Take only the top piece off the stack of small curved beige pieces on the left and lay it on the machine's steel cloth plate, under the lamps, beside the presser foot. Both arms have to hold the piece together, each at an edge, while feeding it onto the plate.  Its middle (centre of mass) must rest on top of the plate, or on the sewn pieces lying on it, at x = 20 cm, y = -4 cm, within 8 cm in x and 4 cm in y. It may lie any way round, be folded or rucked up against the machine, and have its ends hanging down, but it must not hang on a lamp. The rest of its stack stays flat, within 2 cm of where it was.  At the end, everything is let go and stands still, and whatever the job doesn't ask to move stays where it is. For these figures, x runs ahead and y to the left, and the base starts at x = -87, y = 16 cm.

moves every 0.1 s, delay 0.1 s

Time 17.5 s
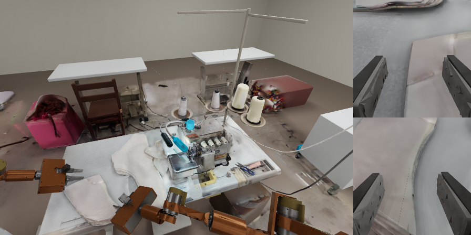C536 R436672340426550544551499586035e574637296 L384672374574553541548500412036e353643264 E500536

R497503502 L502503502
R498502502 L502503502
R498503502e497502494 L501503502
R498504501e496503493 L501504502
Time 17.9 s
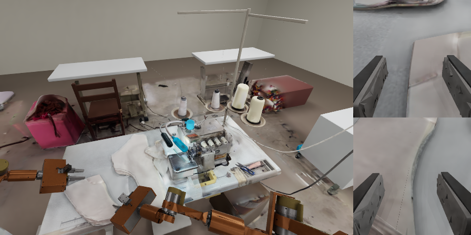C536 R435673341426550544551499586035e573636296 L385673374574553541548500412036e354643264 E500536

R498505500 L501504502
R498504501 L501504501
R498504501 L501504501
R499503501 L500503501
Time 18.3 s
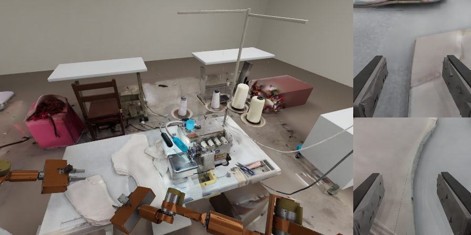C536 R434675341426550544551499586035e572637294 L385675375574553541548500412036e354643265 E500536

R500503500 L500503501
R500503500 L500504500
R500505500 L500504500
R500505500 L500505500
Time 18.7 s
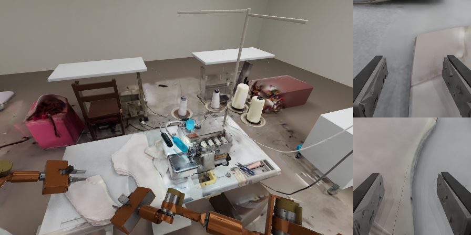C536 R434676342426550544551499586035e572637294 L385677375574553540548500412036e355643265 E500536

R500505500 L500505500
R500504500 L500505500
R500504500 L500504500
R500505500 L500504500
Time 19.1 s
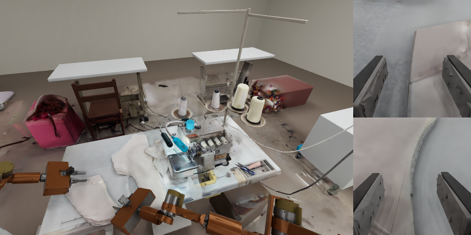C536 R434678342426550544551499586035e572637294 L385679375574554540548500412036e355643265 E500536

R500505500 L500505500
R500505500 L500505500
R500504500 L500505500
R500504499 L500504500
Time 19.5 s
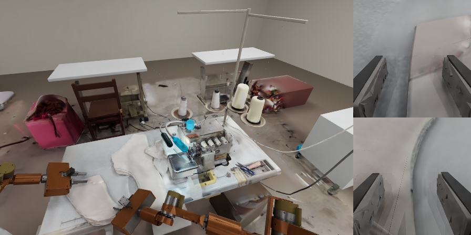C536 R434680342425550544551500586035e571637293 L385681375574553540548499412036e355644265 E500536

R500500500 L500500500
R500500500 L500500500
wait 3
R500502500
R500504500
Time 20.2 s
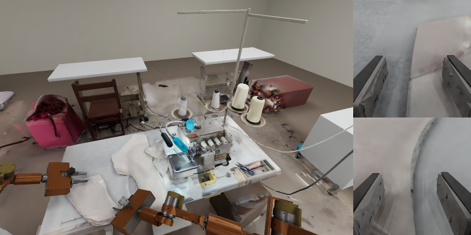C536 R434680342425549544551500586035e571637293 L386681376574553541548500412036e356644265 E500536

R501505500
R500500500
R500500500
R501501500
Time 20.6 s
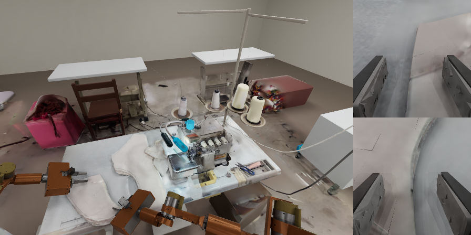C536 R433681342425549544551500586035e571637293 L386681376574553541548500412036e356644265 E500536

R501499500
R501498500
hold
hold
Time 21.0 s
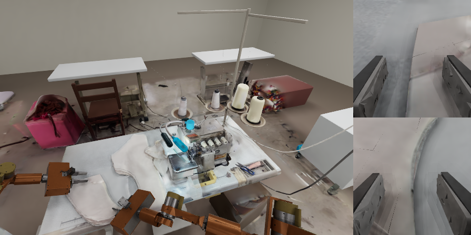C536 R433680341425549544550499586035e571637293 L386681376574553541548500412036e356644265 E500536

hold
hold
R500501501500500500466 L500500500500500500465
R500501500500500500466 L500501500500500500465
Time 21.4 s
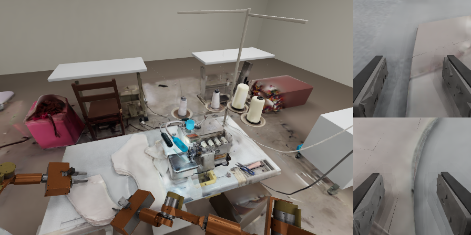C536 R433680341425549544550500586025e571637293 L386681376574553541548500412026e356644265 E500536

R500501500500500500486 L500501500500500500484
R500501500500500500493 L500500500500500500493
R500500500500500500493 L500500500500500500493
R500500500500500500493 L500500500500500500493
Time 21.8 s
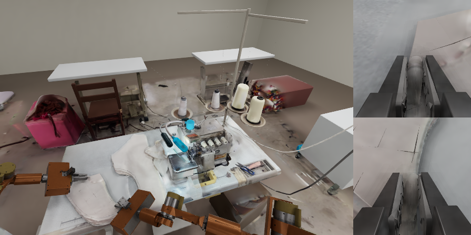C536 R433681341425549544550500586008e571637293 L385681376574553541549500413008e356644265 E500536

hold
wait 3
R500492500 L500491500
R500484500 L500482500
R504472502 L505470502
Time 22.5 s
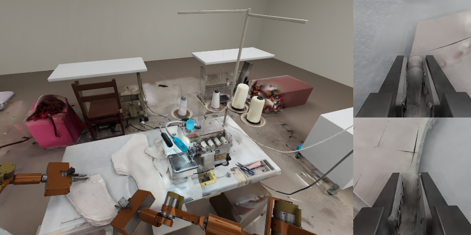C536 R434680341425550544550499586008e572637293 L386679376574553541548500413008e355643266 E500536

R508462504500501501493 L509459505
R519463508500503501493 L521461510500503500493
R528467510500503500493 L532466515500504500493
R533470512500504500493 L538468519501504500493
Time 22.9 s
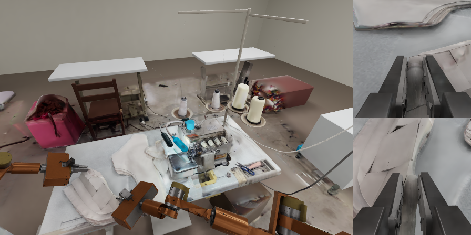C536 R439665343426550545552500585008e576637296 L392665378575554539547499412008e355642269 E500536

R534471513500504500493 L541469520501504500493
R535472513500504500493 L541469520500504499493
R535471513501505500493 L541469520501505499493
R535472512501504500493 L540470519501505500493
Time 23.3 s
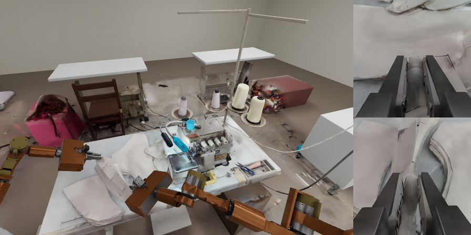C536 R454653348429550550557499582008e586637299 L408653386577553534541499409008e360640282 E500536

R534472512500504500493 L540470518500504500493
R526479511500503500493 L530477514
R516486506500502501493 L520484510501502500493
R508493503 L510492505
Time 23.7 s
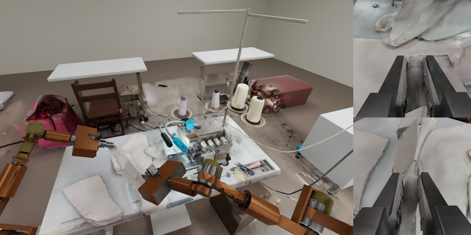C536 R466643352432550554561499579008e594636302 L422642393579553531537500407008e366637293 E500536

R502498500 L503498501
hold
hold
hold
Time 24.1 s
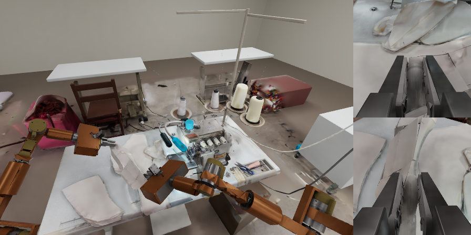C536 R467643352432550554562499579008e595636302 L424641393579553530536500407008e367636294 E500536

hold
hold
hold
hold
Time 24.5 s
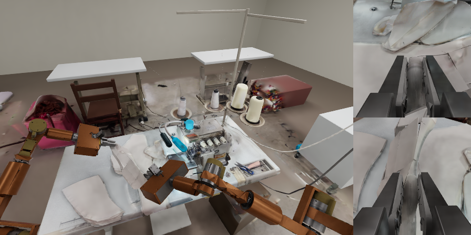C536 R467643352432550554562500579008e595636302 L424641393579553530536500407008e367636294 E500536

hold
R505500502 L506501503500501500493
R510501504500502500493 L513501506500502500493
R517503507500504499493 L523502511500504500493
